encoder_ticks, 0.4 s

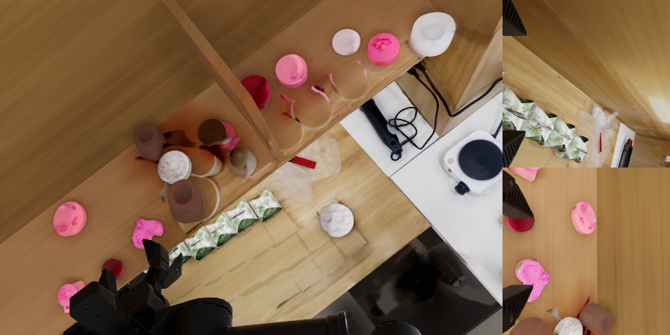R joints -130 -8 81 -108 -160 17 -63, 318 245 499, 55 57 -61, 71 -70 -2, 82. L joints 30 17 37 -150 15 63 -37, 375 333 129, 78 -24 -57, -29 -96 0, 108. Camera 319 -164 1309, 22 24 -94, 16 -96 -21
573,1955,2972,822,225,2237,1334,82,2384,2244,2472,339,2222,2766,1624,108

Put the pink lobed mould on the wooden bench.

566,1930,2977,837,217,2249,1315,83,2384,2244,2472,339,2222,2766,1624,108
